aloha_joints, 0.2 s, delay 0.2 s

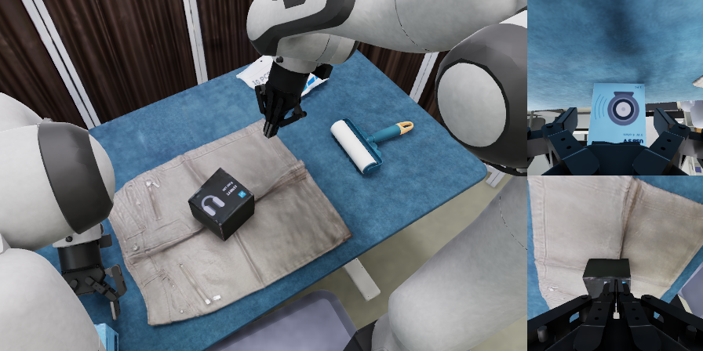R joints 2 0 -2 -132 25 122 10, 474 -183 208, -13 36 -93, -94 -34 0, 1. L joints -7 30 6 -126 9 101 -37, 310 292 50, -80 21 -56, -25 -97 -1, 85. Camera -53 94 903, 51 -25 -83, -44 -90 0
[-0.130, 0.517, 0.107, -2.198, 0.154, 1.759, -0.653, 1.00, 0.030, 0.005, -0.038, -2.308, 0.430, 2.127, 0.169, 0.02]

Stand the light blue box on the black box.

[-0.127, 0.478, 0.114, -2.266, 0.149, 1.796, -0.655, 1.00, 0.030, 0.005, -0.038, -2.309, 0.430, 2.129, 0.169, 0.00]
